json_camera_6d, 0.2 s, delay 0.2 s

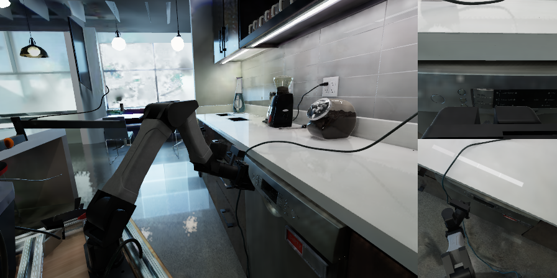R 169 197 824, 94 27 22, 18 18 -97, 0. Camera 257, -5 -98 -21
{"arm": {"position": [0.169, 0.197, 0.824], "rotation": [0.302, -0.946, -0.120, 0.179, 0.180, -0.967], "gripper": 0.000}}

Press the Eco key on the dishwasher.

{"arm": {"position": [0.185, 0.195, 0.832], "rotation": [0.302, -0.946, -0.117, 0.196, 0.182, -0.964], "gripper": 0.000}}
